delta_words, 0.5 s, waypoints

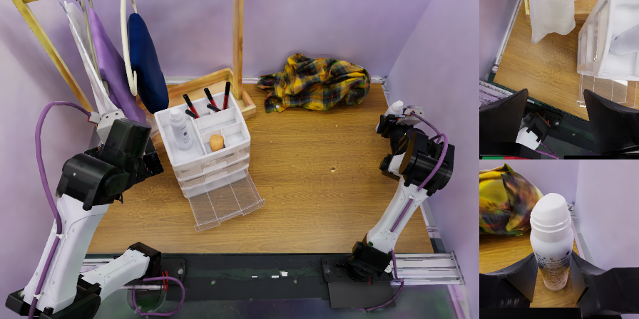R 543 880 680, 10 -2 100, 100 -1 -10, 43. L -255 652 344, -27 72 64, 92 -2 40, 84. Camera 958, 0 87 50, 100 0 0

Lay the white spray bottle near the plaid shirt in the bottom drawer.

R left 1 near 1 tipnear 2 tipleft 1 close 14 L left 23 up 3 near 19 cw 1 tipleft 1 open 1
